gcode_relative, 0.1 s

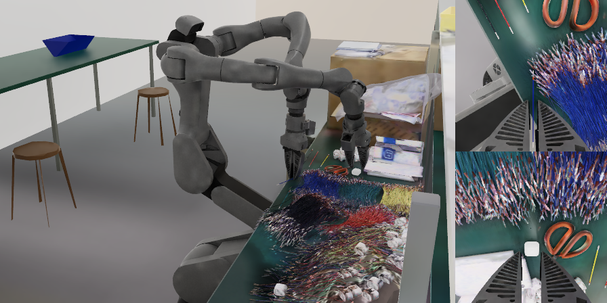R 350 141 36, 8 37 -93, -98 21 0, 36. L 130 14 15, 0 -1 -100, 88 -47 0, 14. Base. Camera 534 -1839 797, -32 88 -34, 94 34 0

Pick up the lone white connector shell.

T1 G91 G1 X-0.4 Y1.0 Z-1.6
T2 G91 G1 X-0.3 Y-0.1 Z-0.3 A0.0 B0.0 C0.0 S14.7
